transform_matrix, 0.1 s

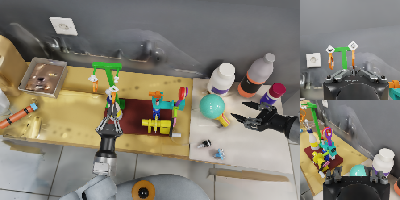R 354 -381 253, 71 41 -58, 50 -86 0, 60. L 478 36 252, 93 -31 18, -30 -95 -9, 6. Camera 84 -4 991, 45 -10 -89, -23 -97 0
right matrix: 0.498 0.504 0.706 0.354 0.289 -0.864 0.413 -0.381 0.818 -0.002 -0.576 0.253; gripper: 0.060
left matrix: -0.203 -0.299 0.933 0.478 -0.032 -0.950 -0.311 0.036 0.979 -0.093 0.183 0.252; gripper: 0.006

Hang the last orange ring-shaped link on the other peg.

right gripper: 0.061
left matrix: -0.250 -0.294 0.923 0.484 0.016 -0.954 -0.300 0.031 0.968 -0.060 0.243 0.254; gripper: 0.000
